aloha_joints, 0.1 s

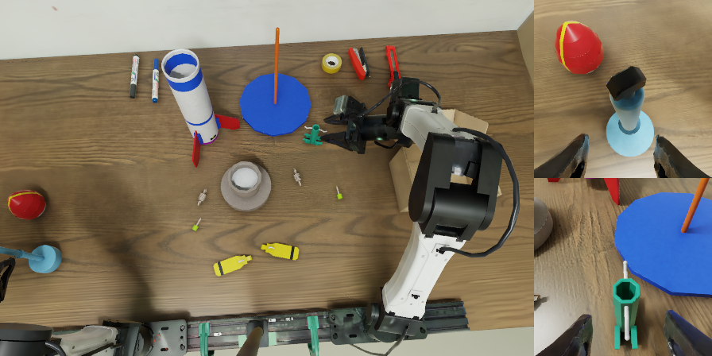R joints -11 124 82 -36 -59 -80, 443 -195 77, 27 83 -50, 95 -30 2, 42. L joints 79 88 60 -59 45 90, 163 491 147, 69 -9 -72, -17 -98 -5, 36. Camera 54 -25 835, 34 -2 -94, -7 -100 0
[1.372, 1.532, 1.046, -1.022, 0.781, 1.565, 0.37, -0.200, 2.170, 1.423, -0.621, -1.036, -1.391, 0.43]

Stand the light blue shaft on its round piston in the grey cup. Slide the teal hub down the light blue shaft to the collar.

[1.333, 1.522, 0.985, -0.926, 0.790, 1.437, 0.37, -0.177, 2.192, 1.385, -0.520, -1.008, -1.327, 0.42]
